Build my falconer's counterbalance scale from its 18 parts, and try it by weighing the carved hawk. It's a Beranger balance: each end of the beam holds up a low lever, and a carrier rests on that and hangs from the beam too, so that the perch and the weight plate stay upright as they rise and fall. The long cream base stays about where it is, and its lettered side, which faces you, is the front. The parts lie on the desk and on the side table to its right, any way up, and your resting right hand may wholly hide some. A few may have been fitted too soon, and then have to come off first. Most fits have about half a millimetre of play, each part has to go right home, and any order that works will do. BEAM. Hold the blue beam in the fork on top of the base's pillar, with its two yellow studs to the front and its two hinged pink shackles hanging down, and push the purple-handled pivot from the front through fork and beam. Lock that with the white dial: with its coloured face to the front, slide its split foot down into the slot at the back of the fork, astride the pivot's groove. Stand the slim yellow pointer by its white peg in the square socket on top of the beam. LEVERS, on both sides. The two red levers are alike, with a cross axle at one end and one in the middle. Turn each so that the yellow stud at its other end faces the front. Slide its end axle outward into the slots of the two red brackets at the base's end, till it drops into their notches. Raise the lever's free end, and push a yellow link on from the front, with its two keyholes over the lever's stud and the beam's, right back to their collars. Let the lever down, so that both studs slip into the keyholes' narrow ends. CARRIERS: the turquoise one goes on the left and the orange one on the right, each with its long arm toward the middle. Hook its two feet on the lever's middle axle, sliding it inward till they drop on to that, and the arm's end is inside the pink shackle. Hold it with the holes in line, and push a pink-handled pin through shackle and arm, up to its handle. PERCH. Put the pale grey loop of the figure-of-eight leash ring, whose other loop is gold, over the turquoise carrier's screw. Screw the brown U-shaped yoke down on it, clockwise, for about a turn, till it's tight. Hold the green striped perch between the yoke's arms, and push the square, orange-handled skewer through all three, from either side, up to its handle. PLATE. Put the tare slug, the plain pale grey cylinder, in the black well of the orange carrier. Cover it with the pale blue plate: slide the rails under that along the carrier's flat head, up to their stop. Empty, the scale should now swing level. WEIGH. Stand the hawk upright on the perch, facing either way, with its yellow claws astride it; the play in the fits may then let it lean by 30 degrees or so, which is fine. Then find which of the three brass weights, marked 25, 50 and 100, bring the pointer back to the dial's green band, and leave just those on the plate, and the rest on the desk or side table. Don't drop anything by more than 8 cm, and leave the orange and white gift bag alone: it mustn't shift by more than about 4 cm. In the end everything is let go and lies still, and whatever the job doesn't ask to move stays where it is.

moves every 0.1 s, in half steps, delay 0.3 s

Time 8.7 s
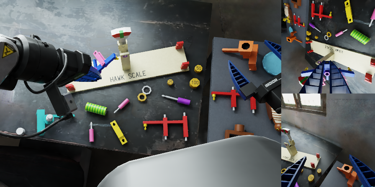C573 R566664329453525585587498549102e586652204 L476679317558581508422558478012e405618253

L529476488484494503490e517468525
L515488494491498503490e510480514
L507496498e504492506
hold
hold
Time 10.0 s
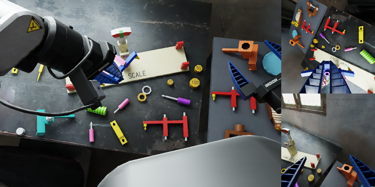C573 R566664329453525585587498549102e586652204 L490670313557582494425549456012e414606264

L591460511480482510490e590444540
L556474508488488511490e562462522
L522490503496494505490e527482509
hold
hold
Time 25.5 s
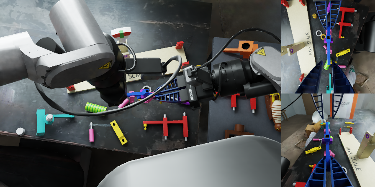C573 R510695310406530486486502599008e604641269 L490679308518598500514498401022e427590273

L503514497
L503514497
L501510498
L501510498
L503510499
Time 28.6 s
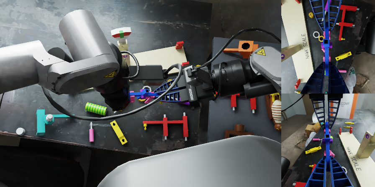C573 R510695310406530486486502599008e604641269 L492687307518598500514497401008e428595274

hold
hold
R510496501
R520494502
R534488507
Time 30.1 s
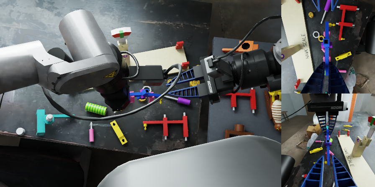C573 R519684311406530486486502599018e612634268 L492687307518598499514497401008e428595274

L498498508497500495493e496502499
L493496515494498492493e492502498
L489492526494496487493e491504495
L486488536495496484493e487504494
L483484547496494480493e485506493
L482480555497494476493e485506493
L480474563502492473493e485506493
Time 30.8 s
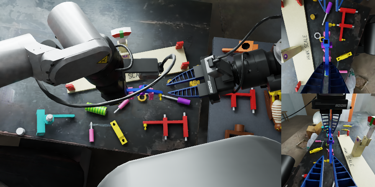C573 R519684311406530486486502599018e612633268 L491685311524597496513493401008e427595274

L475470570507490473493e483506493
L470466572511490474493e483506493
L468464574512490475493e487506494
L467464569514492477493e489506494
L466470560514492483493e489504494
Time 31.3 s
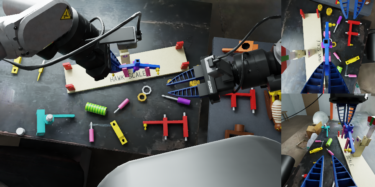C573 R519684311406530486486502599018e612633268 L487680323543590498514491401008e424596272

L471478545513492487493e489502494
L483486528507494492493e491502495
L489496509e496502499
hold
hold
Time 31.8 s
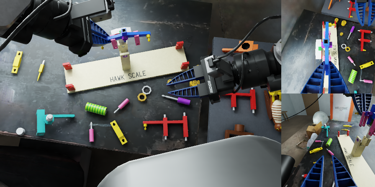C573 R519684311406530486486502599018e612633268 L480671340559580512519500402008e421597271

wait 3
L500514500
L500526500
L500532500
L500528500
L499534497
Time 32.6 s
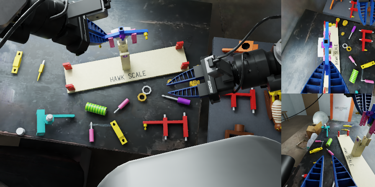C573 R519684311406530486486502599018e612633268 L479671340559580512520500402008e421598271

L497536497
L497536497
L494536498
L492530498
L490530497
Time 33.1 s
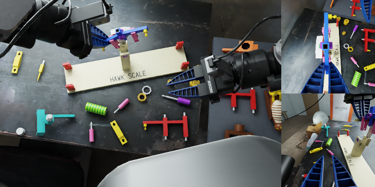C573 R519684311406530486486502599018e612633268 L480677341560579513520501402008e423602271

L490530497
L489534496
L487534496
L485534495
L483534494
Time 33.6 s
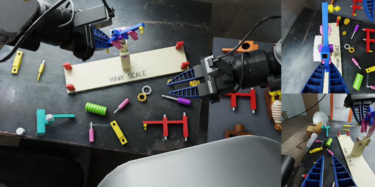C573 R519684311406530486486502599018e612633268 L481680341561578513520501402008e424604272

L483534494498498506493
L481532494498498506493
L481534494498498506493
L479538493498498506493
L479540493498498508493
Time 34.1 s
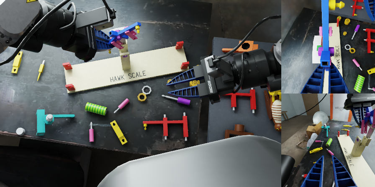C573 R519684311406530486486502599018e612633268 L482682342562577513520501402008e425606272

L478542491498498508493
L478544491498498508493
L476546490498500508493
L476548490498500508493
L475550488495498509493
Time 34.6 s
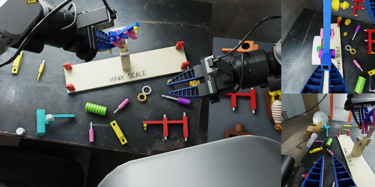C573 R519684311406530486486502599018e612633268 L482683342563577514520501402008e425607272

L473552485495498509493
L473556485495498509492
L473554485495500509492
L479538487496498507492
L501498503
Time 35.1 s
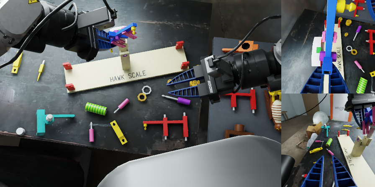C573 R519684311406530486486502599018e612633268 L482684343562577514520502402009e426608272

hold
hold
hold
hold
R501506498501502498500e502504492
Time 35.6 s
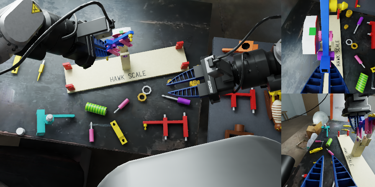C573 R519684311406530486486502599018e612634267 L479691340559580513520500402008e426610272

R504522493501506496500e503518472
R514544488500514494500e501536446
R528558490499522489500e501544420
R551568498501530485500e500544403
R572570504502538482500e499538394
R587568503500540479500e496528396
R584554500500534481500e494518414
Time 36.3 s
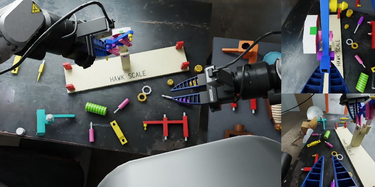C573 R523692310407536494495503600018e612639258 L479691340559580513521500402008e426610272

R559534500499522489500e495508446
R525512500499510496500e497504478
R506504500
hold
hold
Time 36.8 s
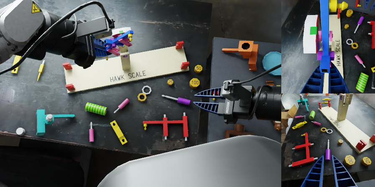C573 R541707311416551520524501597018e611645237 L479691340559580513521501402008e426610272

hold
R498512499500502500511
R496524499500504500511
R494530498500504500506
R493532496498504499500
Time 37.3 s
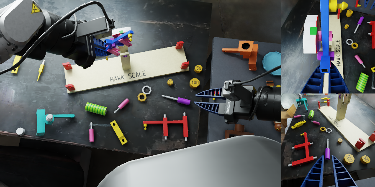C573 R542707311416551521525500597021e611645236 L479691340559580513521500402008e426610272

R490528499
R483522501500502500500
R477518505
R475516505
R475514505
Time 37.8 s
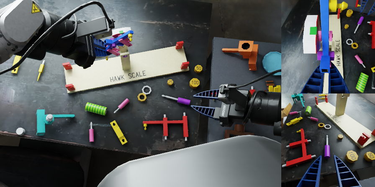C573 R540714311418551524528500596029e608648235 L479691340559580513521500402008e426610272

R477514505
R482512505
R484508503
R489506501
R492506499
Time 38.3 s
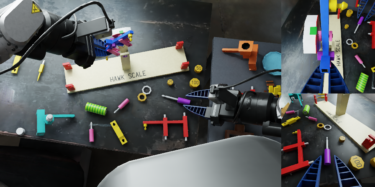C573 R535717312418551524528500596029e605651237 L479691340559580513521500402008e426610272

R494506500
R496504499
R498502499500500500471
R498502499500500500471
R498502499500500500484
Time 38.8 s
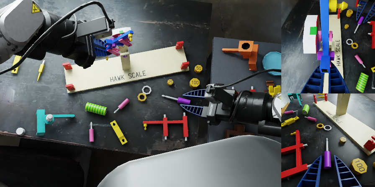C573 R533718313418551524528500596029e604651237 L479691340559580513521500402008e426610272

R499502497500500500486
R499502497498500499486
R499500497498500499486
R499490497
R500480500
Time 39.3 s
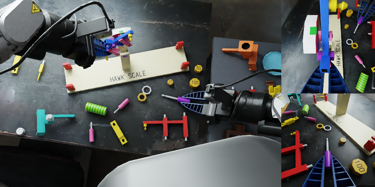C573 R533718313418551525529500596014e603651237 L479691340559580513521500402008e426610272

R501460503
R501444503
R503434503
R504434501
R504460501
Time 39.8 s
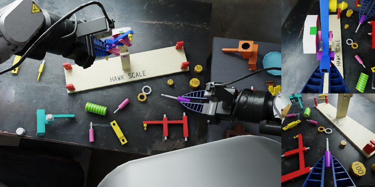C573 R533713313418551524528501596014e606650237 L479691340559580513521500402008e426610272

R501486503
hold
hold
hold
hold
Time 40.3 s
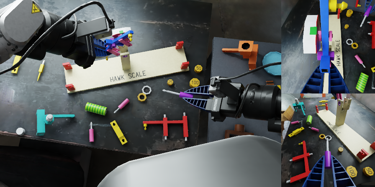C573 R533704313418551524528501596014e610646235 L479691340559580513521500402008e426610272

R494496500499502502490e501500496
R478492495496510507490e502498488
R459488485487520515490e505494478
R440480470481526521490e507492471
R431468461476530528490e509488465
R429458454472532533490e509486461
R435452454469532536490e508486463
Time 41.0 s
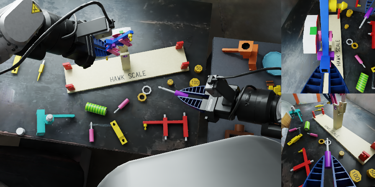C573 R528702312417547531539508592015e611645233 L479691340559580513521500402008e426610272

R447450457472530535490e507486466
R463458465476524528490e507488473
R477474474486514518490e504492482
R489490488495506509490e502496492
R497498495
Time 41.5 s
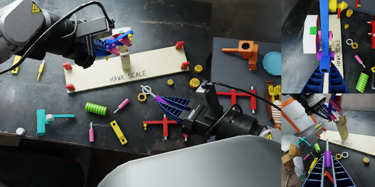C573 R513690304417532546556542571015e613642225 L479691340559580513521500402008e426610272

hold
hold
hold
hold
R496502505497504503490e500502506
